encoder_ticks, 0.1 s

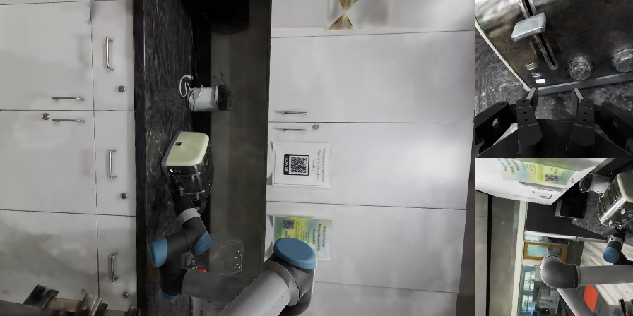R joints -212 -40 124 -220 -57 -3, 639 -89 55, 80 13 -58, -9 -94 -34, 44. Camera 194 561 394, 67 -73 -9, 8 -5 100
-369,1590,3457,-455,1398,2013,44

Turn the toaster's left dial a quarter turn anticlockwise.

-419,1605,3445,-431,1501,2064,44
